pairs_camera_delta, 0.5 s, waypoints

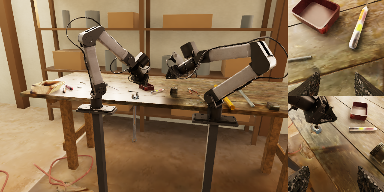R 152 -112 1162, -54 30 79, 77 -21 61, 59. L -5 -77 1346, 27 46 85, 87 25 -42, 44. Camera 435, 0 -95 -32

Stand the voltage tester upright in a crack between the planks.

R: position x=+0 y=-5 z=-1 rotation rx=+1.2 ry=+0.2 rz=+1.9 grip=+1 | L: position x=+72 y=-18 z=+61 rotation rx=-10.8 ry=+19.2 rz=+7.7 grip=-4
